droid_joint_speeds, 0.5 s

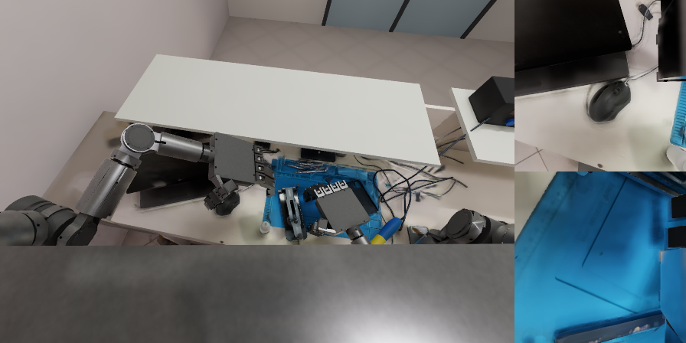R joints -72 76 119 50 -53 -105 -20, 263 -211 33, -1 13 -99, -90 43 6, 82, tips -106 -33 154, -150 -118 150, -129 -140 151, -51 -80 43, -35 -101 42. L joints -116 -89 -65 80 -59 -73 -113, 293 93 199, -5 50 -86, 71 -59 -38, 164, tips -105 7 160, -199 182 113, -177 206 114, -47 84 40, -29 104 39. Torso joints 36. Base. Camera 37 0 799, 47 0 -88, 0 -100 -1

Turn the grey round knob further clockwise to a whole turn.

[-0.03, 0.12, 0.02, -0.06, 0.04, 0.04, -0.07, 0.50, 0.000, 0.000, 0.000, 0.000, 0.000, 0.000, 0.000, 0.000, 0.000, 0.000, 0.000, 0.000, 0.000, 0.000, 0.000, 0.00, 0.00, 0.00, 0.00, 0.00, 0.00, 0.00, 0.04, 0.000, 0.000, 0.000, 0.000, 0.000, 0.000, 0.000, 0.000, 0.000, 0.000, 0.000, 0.000, 0.000, 0.000, 0.000, 0.000, 0.000, 0.000, 0.000]
